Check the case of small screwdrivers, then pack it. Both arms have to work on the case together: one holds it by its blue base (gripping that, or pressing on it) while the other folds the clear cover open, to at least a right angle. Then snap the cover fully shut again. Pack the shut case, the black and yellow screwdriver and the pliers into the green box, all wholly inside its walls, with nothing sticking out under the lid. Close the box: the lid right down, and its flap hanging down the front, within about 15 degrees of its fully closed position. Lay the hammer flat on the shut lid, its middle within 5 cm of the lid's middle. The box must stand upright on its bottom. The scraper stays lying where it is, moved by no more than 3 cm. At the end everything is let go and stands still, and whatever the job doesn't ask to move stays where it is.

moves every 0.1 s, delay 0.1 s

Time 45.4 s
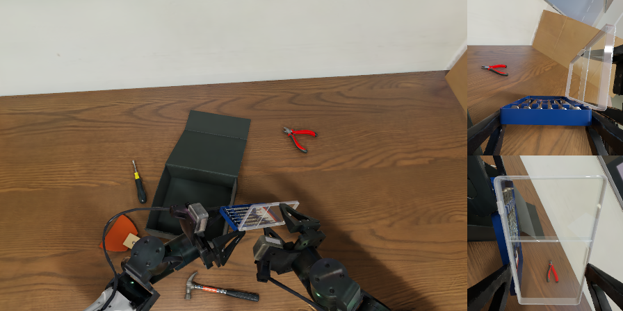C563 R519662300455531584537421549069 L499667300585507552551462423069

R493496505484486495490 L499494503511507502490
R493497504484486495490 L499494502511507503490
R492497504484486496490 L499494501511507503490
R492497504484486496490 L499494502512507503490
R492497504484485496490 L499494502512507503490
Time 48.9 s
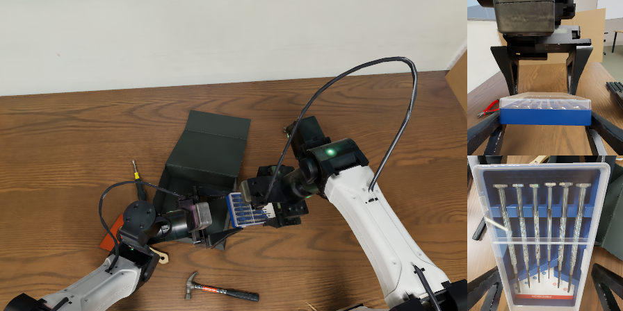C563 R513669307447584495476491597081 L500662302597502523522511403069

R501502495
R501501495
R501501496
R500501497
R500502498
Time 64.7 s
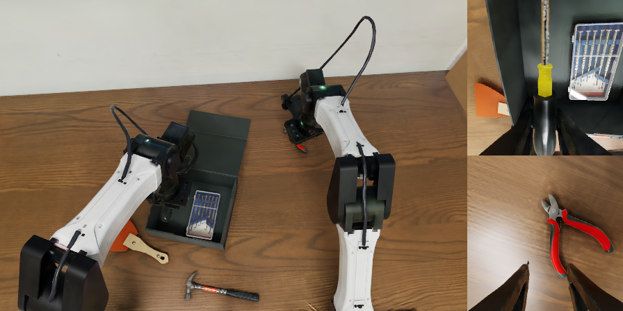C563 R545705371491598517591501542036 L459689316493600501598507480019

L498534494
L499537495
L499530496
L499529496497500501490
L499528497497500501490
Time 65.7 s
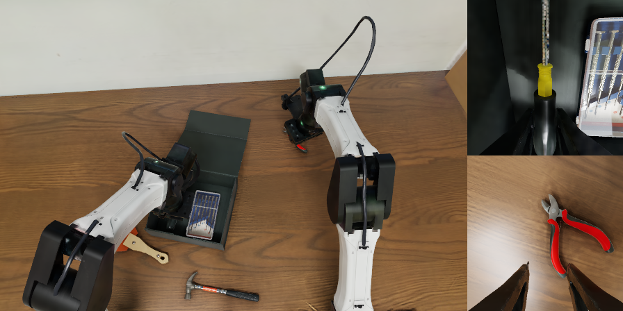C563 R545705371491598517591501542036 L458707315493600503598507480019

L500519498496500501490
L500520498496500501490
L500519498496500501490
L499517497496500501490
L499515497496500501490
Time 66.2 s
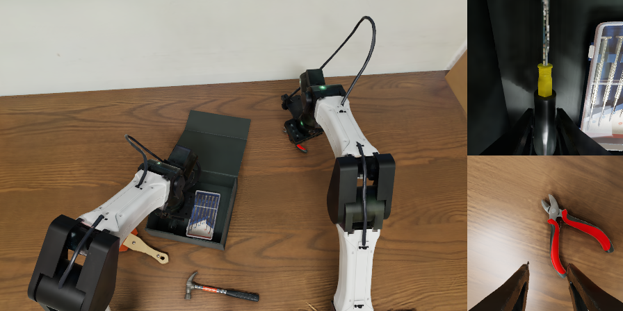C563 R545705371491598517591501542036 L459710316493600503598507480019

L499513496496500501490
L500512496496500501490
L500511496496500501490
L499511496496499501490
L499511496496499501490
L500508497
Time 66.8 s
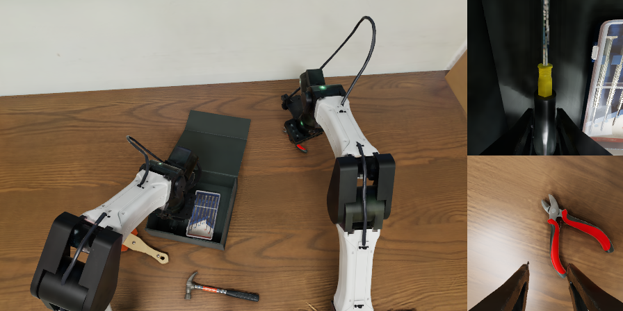C563 R545705371491598517591501542036 L459712316493600502598507479019

L500504499
hold
hold
hold
hold
L501499501501500500514
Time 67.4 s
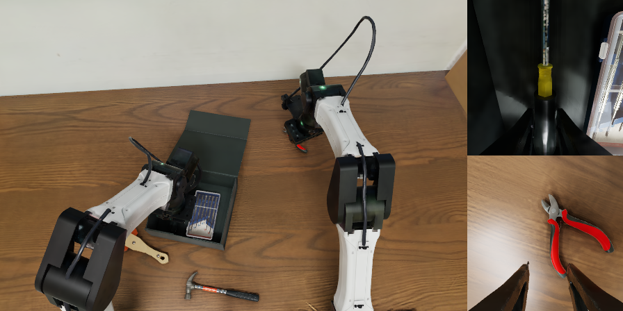C563 R545705371491598517591501542036 L458714315492600500598508479019

L501499500500500500509
L501499501500500500505
hold
hold
hold
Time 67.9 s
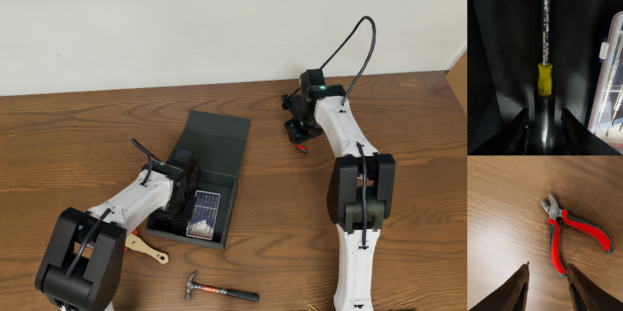C563 R545705371491598517591501542036 L458714315492600500598508479028

hold
R502508504 L500487502
R503515509500498500500 L500474502
R504524509 L501459503
R504528506 L502447505504500498500
R504525502 L502439507507500497500
R505524497 L501436507509500497500
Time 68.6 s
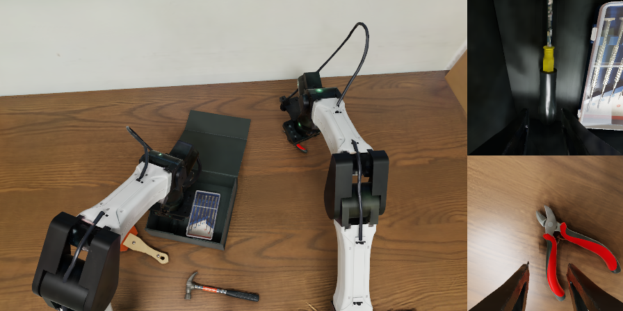C563 R545711374491598518590501543036 L458704314490599495597509479028

R505520494497499499500 L486448496514496495500
R505515493497499499500 L471458486519492494500
R505510494 L452469471523488493500
R504508495 L444477463525486494500
R504507495 L444483460525487496500
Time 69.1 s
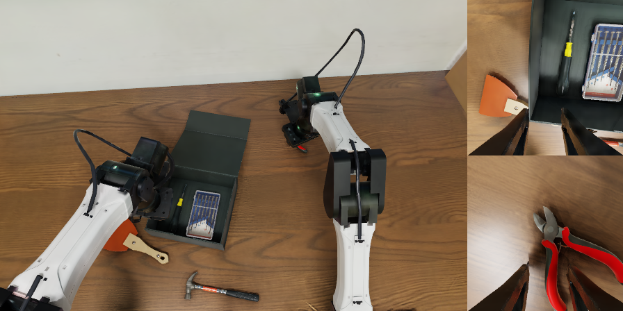C563 R545715374491598518590501543036 L448686310497598518600505492028

R504507495 L447486461524489498500
R504505496 L457490468520492499500
R503503498 L467494473515495500500
R502502498 L484499485508500500500
R502502498 L495503492503503500500
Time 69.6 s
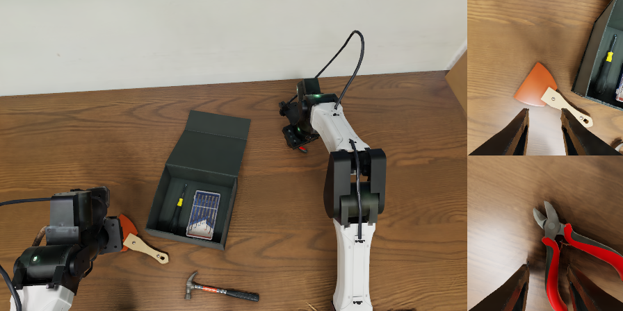C563 R546716373491598517590501544036 L427679298493588547599501513028

R502502498 L502505497501504500500
R502502498 L502505496500503500500
R502502498 L502505496
R502502498 L501504497
R502502498 L501503498
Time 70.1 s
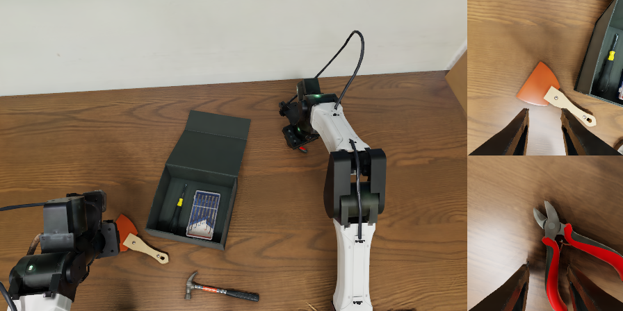C563 R546716373491598517590501544036 L426680297494588548599501511028

R502502498
R502502498
R502502498
R502502498
R502502498
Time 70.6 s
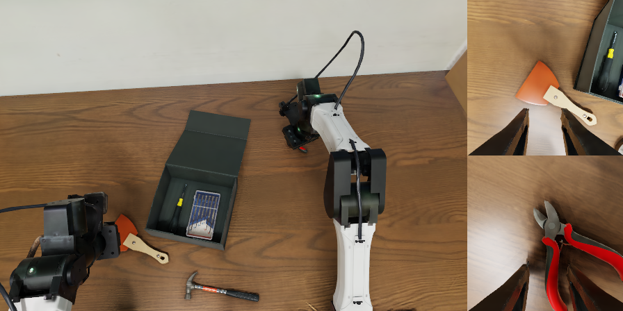C563 R546716373491598517590501544036 L426680297495587548600501510028

R502502498
R502502498499501500465
R502502498499501500465
R498502497498500501488
R497502496498500500489
R497502497498500500489
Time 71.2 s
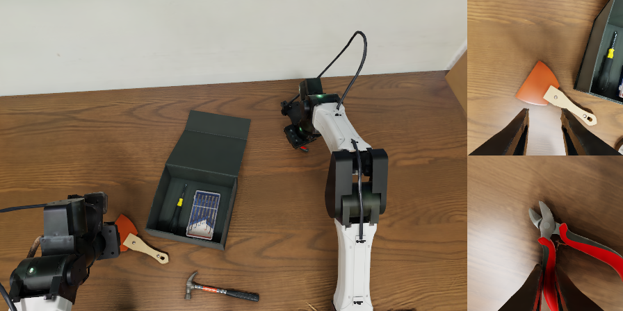C563 R547716374491598518590500544012 L426680297495587548600501510028

R498502498499500500489
R497486498
R497472498
R486459491500503500490
R474447492505506500490
R456441483508511500490
R441437471509515500490
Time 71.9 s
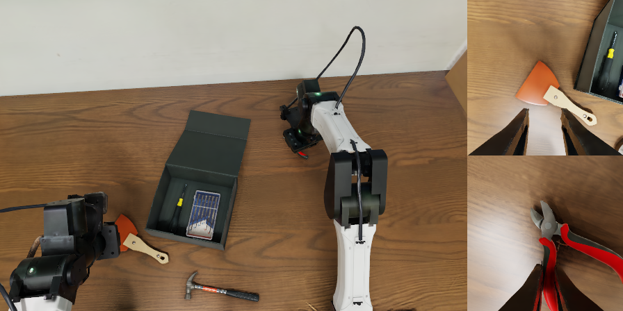C563 R544713366492599507591504540012 L426680297495587548600501510028

R434440464509518500490
R436446462508521500490
R440451461507523500490
R442453460506525500490
R442454460507525500490
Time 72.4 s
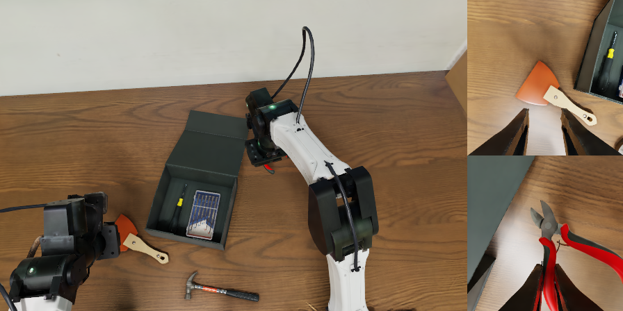C563 R517699347497600508597501526012 L426680297495587548600501510028

R440455460508525501490
R439459460510526502490
R436461463512526503490
R434468462513526504490
R434476463514526505490
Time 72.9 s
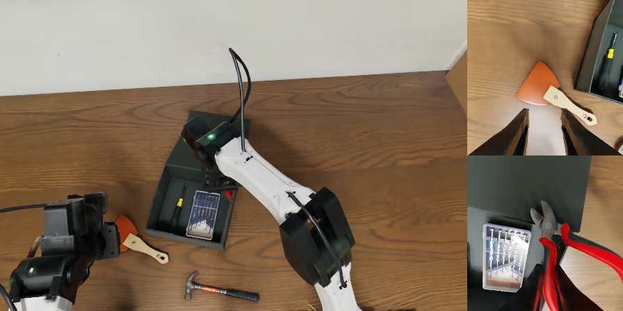C563 R491693326505600507600495504012 L426680297495587548600501510028

R444487469512524505490
R455496476510522504490
R474496491508517503490
R486490502508512503490
R492485508507507503490
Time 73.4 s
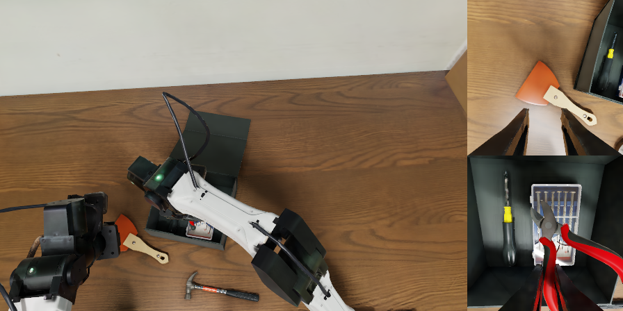C563 R473693312507599513599495483012 L426680297495587548600501510028

R493484510507505503490
R493485509506503503490
R493487508506502503490
R495489506505501502490
R497493503503500501490
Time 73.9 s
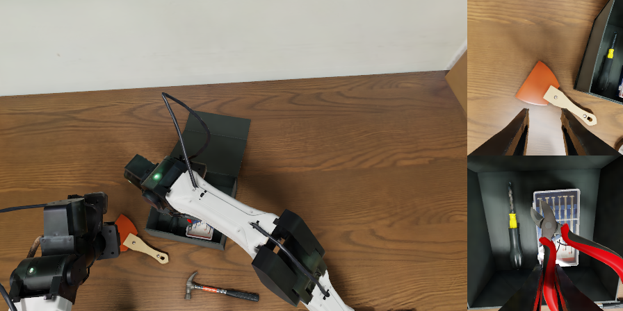C563 R472691314506598516598497478012 L426680297495587548600501510028

R497494501
R498496500
R498497499
R499498499
R499498500
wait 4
R500508502
R500517504
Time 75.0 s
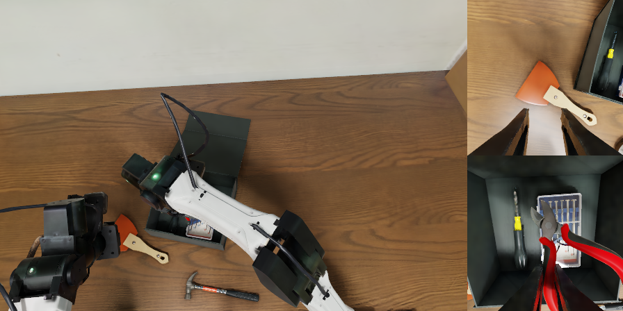C563 R471690314506598519598499478012 L426680297495587548600501510028

R503530502
R507538499
R510534498498500497490
R508529499498500497490
R508527499498500497490
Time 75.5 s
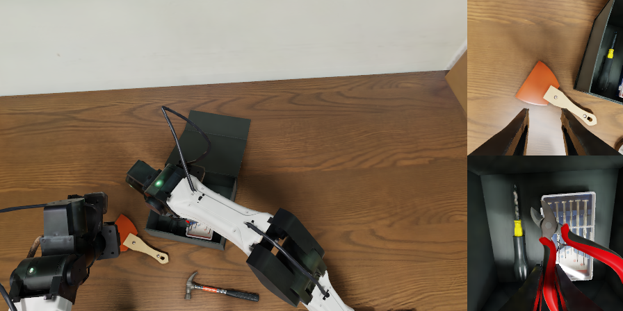C563 R470698315503598520597501478012 L426680297495587548600501510028

R507526499498500497490
R509526498498500497490
R509523498497500496490
R509522498497500496490
R507521499498500496490
